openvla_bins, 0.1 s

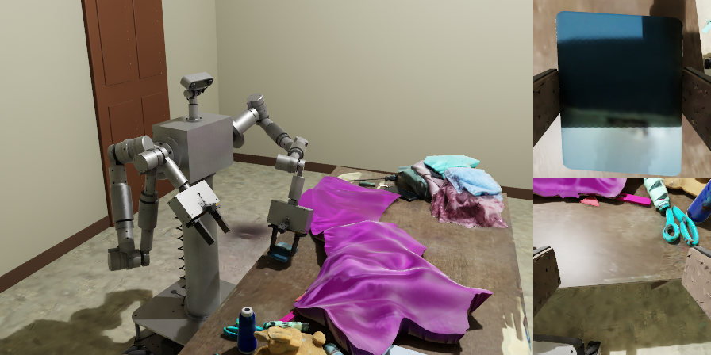R -146 170 1410, 60 80 -3, -45 30 -84, 78. L 56 251 1641, -22 97 7, -85 -22 48, 73. Base. Camera 846, 0 -94 -34

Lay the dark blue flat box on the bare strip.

128 128 128 128 128 128 255 123 132 127 127 131 126 202 128 128 128
